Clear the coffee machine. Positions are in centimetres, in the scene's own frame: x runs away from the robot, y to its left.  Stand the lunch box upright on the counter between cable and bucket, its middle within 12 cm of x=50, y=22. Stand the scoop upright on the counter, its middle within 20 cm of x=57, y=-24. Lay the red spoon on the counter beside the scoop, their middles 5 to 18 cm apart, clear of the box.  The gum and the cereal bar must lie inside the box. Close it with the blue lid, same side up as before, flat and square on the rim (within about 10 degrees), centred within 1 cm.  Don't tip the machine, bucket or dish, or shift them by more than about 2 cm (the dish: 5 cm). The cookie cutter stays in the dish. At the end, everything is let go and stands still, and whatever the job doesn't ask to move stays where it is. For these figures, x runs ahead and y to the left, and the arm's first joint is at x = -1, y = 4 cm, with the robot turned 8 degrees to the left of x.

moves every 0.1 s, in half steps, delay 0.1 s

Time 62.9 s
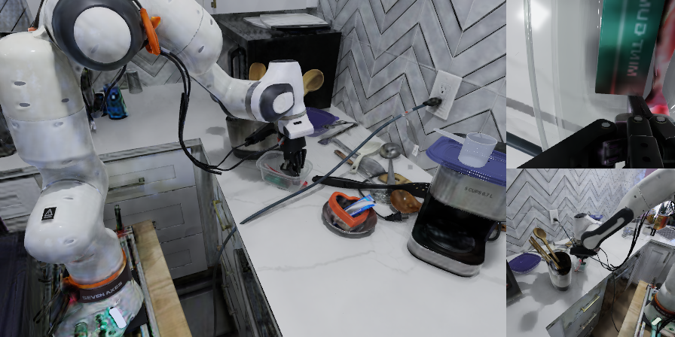C535 R530642432516598488552502585000e435521377

R498500501
R494500501
R491500500
R490498498
R489498497
R489498497
R487500496
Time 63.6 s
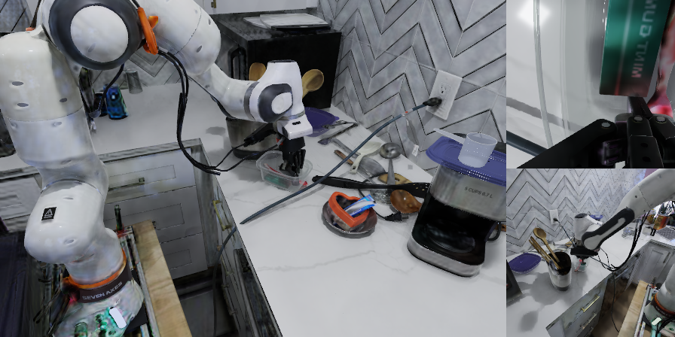C535 R529642431516598488552502586000e434521377

R487500496
R490500498
R493500499
R494500501
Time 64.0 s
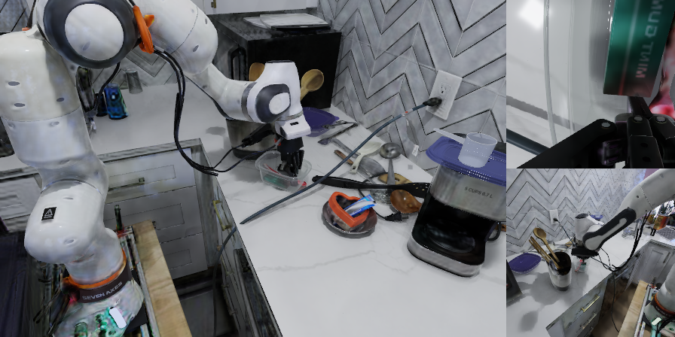C535 R528642430516598488552502586000e433521376

R496500502
R496500502
R496500502
hold
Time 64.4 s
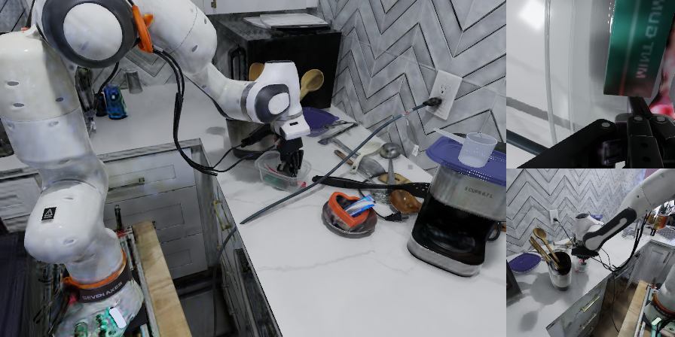C535 R527642430516598488552502585000e433520376

hold
hold
hold
R500488500
